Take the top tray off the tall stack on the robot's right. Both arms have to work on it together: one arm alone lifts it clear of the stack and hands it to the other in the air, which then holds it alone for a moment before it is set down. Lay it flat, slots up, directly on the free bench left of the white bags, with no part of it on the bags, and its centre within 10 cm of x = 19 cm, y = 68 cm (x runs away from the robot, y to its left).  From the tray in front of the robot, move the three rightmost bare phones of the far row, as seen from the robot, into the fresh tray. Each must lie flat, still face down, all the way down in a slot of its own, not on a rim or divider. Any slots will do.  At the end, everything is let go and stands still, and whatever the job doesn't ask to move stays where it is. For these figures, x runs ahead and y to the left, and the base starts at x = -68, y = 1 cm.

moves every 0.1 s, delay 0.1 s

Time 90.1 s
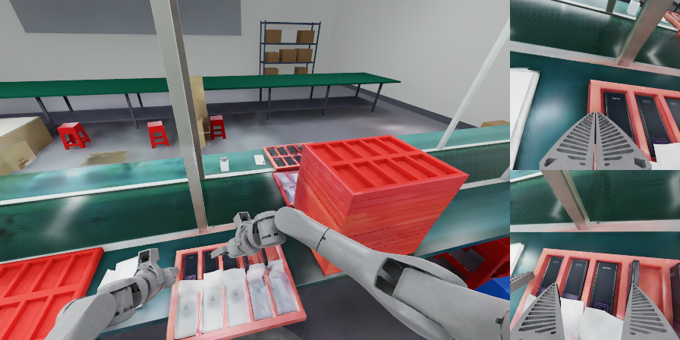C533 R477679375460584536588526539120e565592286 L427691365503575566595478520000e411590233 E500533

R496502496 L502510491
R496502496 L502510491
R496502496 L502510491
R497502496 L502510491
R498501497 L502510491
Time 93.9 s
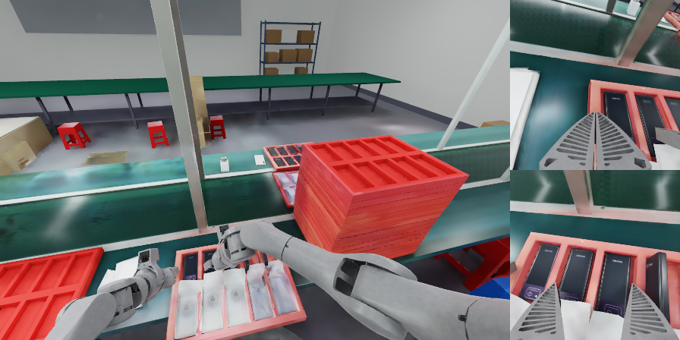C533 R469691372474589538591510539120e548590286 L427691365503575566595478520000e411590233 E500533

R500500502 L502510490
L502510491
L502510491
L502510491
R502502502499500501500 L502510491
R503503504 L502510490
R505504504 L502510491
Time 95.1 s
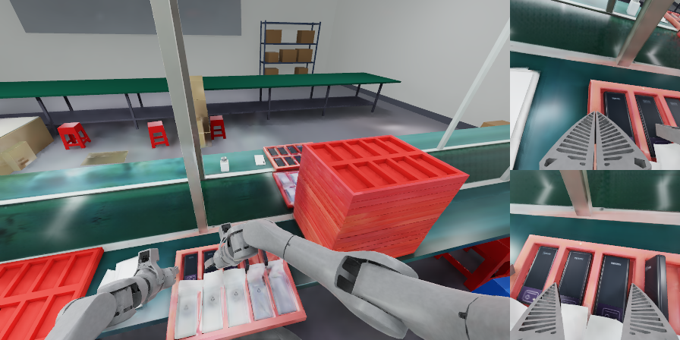C533 R470692374472588538591512539120e548590287 L427691365503575566595478520000e411590233 E500533

R502508499 L502510491
R502508499 L502510491
R499506499 L502510491
R497505499 L502510491
R495503498 L502510491
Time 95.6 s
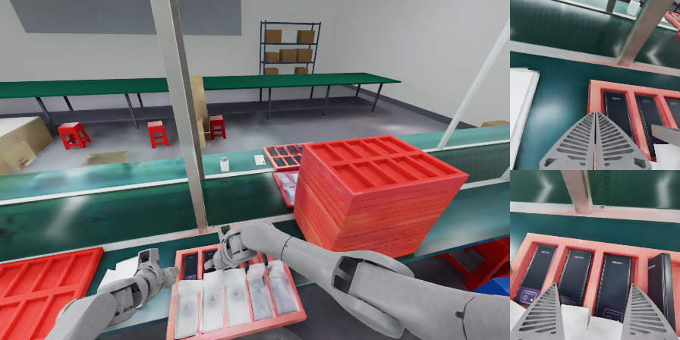C533 R469694374473588538591511539119e547589287 L427691365503575566595478520000e411590233 E500533

R493502498 L502510491
R496501498 L502510491
R498501499 L502510491
R501501499 L502510491
R503501499 L502510491
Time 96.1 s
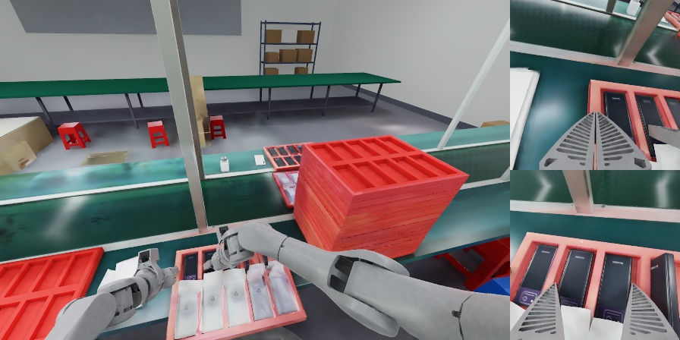C533 R468694374474589538592510539120e545589287 L427691365503575566595478520000e411590233 E500533

R505502499 L502510491
R503504498 L502510491
R501506496 L502510491
R500506496 L502510491
R500506497 L502510491
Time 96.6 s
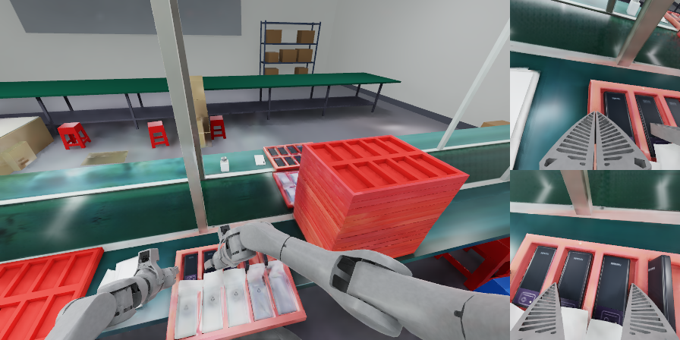C533 R469694374473588539591511539120e546589287 L427691365503575566595478520000e411590233 E500533

R500506497 L502510491
R501505498 L502510491
R501503499 L502510491
R501503499 L502510491
R501503499 L502510491
R501503499 L502510491
R501502499 L502510491
R501502499 L502510491
L502510491
L502510491
R500502500 L502510491
R500503500 L502510491
R500503500 L502510491
R500502500 L502510490
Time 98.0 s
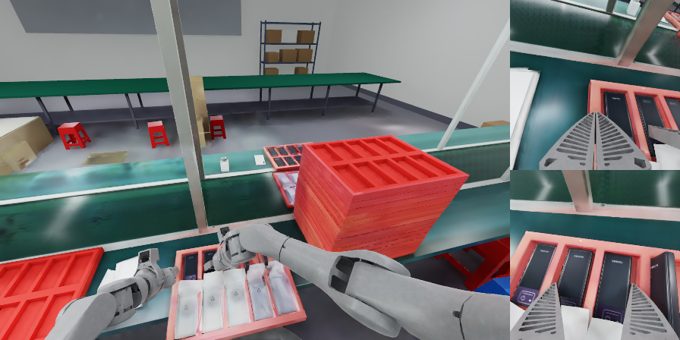C533 R469695374473588538591511539120e545589287 L427691365503575566595478520000e411590233 E500533

L502510491
R500502500 L502510491
R500502500 L502510491
R500502500 L502510491
R500502500 L502510491
R500502500 L502510491
R498501500 L502510491
R495500499 L502510491
R493500499 L502510491
R492500498 L502510491
R490500498 L502510491
R489499498 L502510491
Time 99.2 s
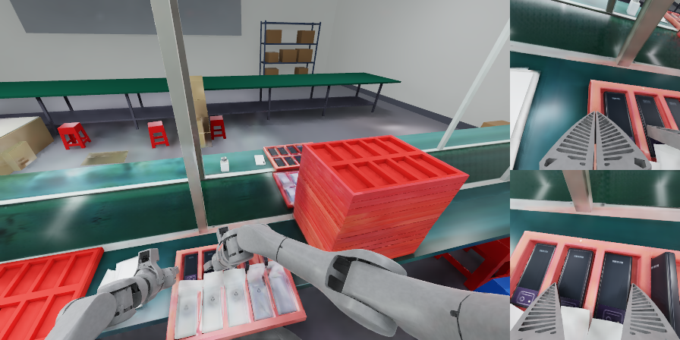C533 R469695374475589538592509539121e544589287 L427691365503575566595478520000e411590233 E500533

R490499498 L502510491
R490499498 L502510491
R490495498499499505500 L502510491
R490491498498499508500 L502510491
R491488497497500512500 L502510491
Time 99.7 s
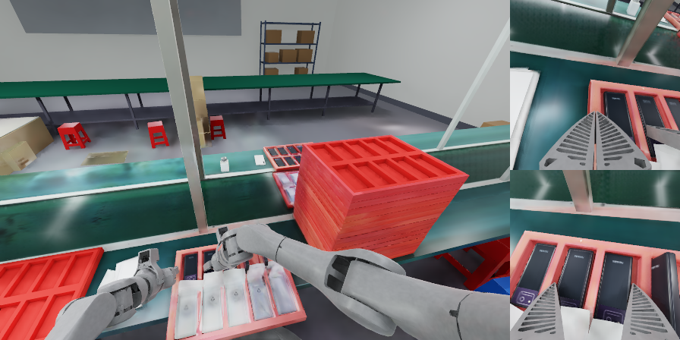C533 R468695374473588538591512539121e545589286 L427691365503575566595478520000e411590233 E500533

R492486497497500514500 L502510491
R492489496497500510500 L503509491
R492491496498500507500 L503509491
R490492496498499504500 L502510491
R490492495498499503500 L502510491
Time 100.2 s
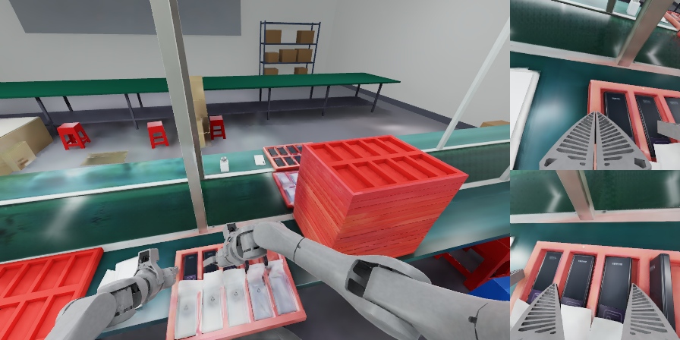C533 R468690374463585537590523538121e553592286 L427691365503575566595478520000e411590233 E500533

R489492495498499503500 L502510491
R488492495499500503500 L502510491
R488492495499500503500 L502510491
R487492494498499503500 L502510491
R487491494498499503500 L502510491
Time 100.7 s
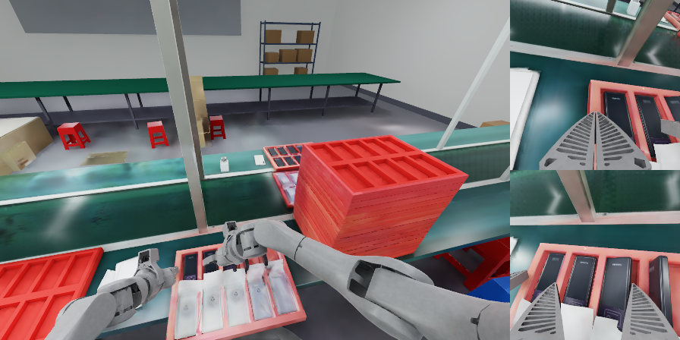C533 R468688374463585537590523538121e554592286 L427691365503575566595478520000e411590233 E500533

R487491494498499503500 L502510491
R486491494498499503500 L502510491
R486492494498499503500 L502510491
R485491494499499503500 L502510491
R485491493499499503500 L502510491
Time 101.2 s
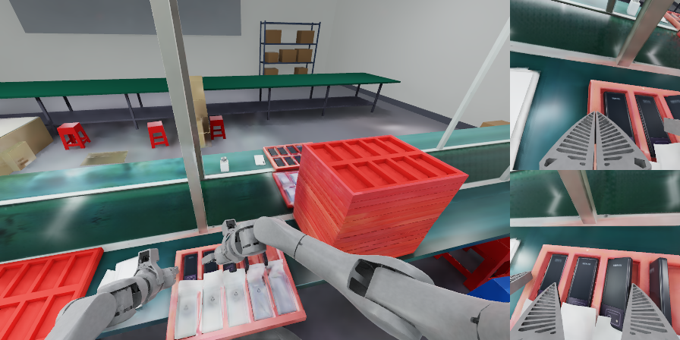C533 R467686374463585536590523538121e553592286 L427691365503575566595478520000e411590233 E500533

R485491493498500503500 L502510491
R485492493498500503500 L502510491
R484493493498499503500 L502510491
R484494492498499503500 L502510491
R484493492498499503500 L502510491
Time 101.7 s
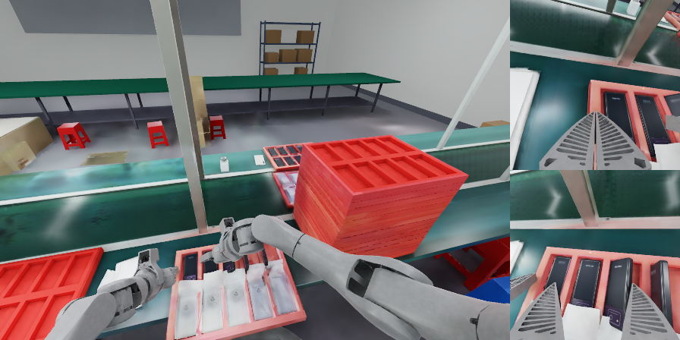C533 R466684374463585537590522538121e553592286 L427691365503575566595478520000e411590233 E500533

R484492492498499503500 L502510491
R483493492498499503500 L502510491
R485495493498499503500 L502510491
R486495493498499503500 L502510491
R486495492498499503500 L502510491
